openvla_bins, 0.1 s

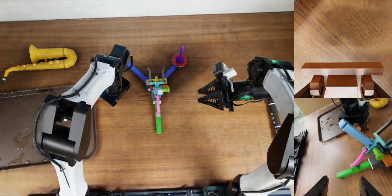R 169 -7 745, -94 10 33, 16 -72 67, 34. L -113 -2 903, -3 36 93, 60 -74 31, 52. Camera 890, 0 -36 -93

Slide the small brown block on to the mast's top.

128 128 128 128 128 128 95 136 123 114 134 130 141 108
